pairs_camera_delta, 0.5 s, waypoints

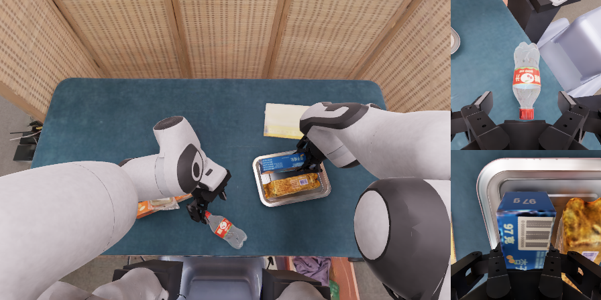R 261 42 872, -36 40 84, 18 92 -35, 39. L -32 180 738, 29 74 61, -55 65 -53, 85. Camera 873, 0 -36 -93

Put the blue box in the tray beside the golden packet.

R: position x=-1 y=+3 z=+2 rotation rx=-0.3 ry=+0.1 rz=-0.3 grip=-39 | L: position x=+1 y=+4 z=+4 rotation rx=+0.0 ry=+0.0 rz=-0.1 grip=+1
